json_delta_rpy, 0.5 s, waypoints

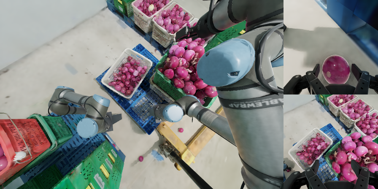R 371 -324 1056, 47 1 -88, 3 -100 0, 88. L 127 565 29, -61 -6 -79, -9 100 -1, 88. Camera 56 -33 1381, 19 -9 -98, -15 -99 7

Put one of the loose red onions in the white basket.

{"left": {"position": {"x": 0.9, "y": 0.4, "z": 2.0}, "rotation": {"roll": 0.1, "pitch": 0.0, "yaw": 0.0}, "grip": 0.37}}
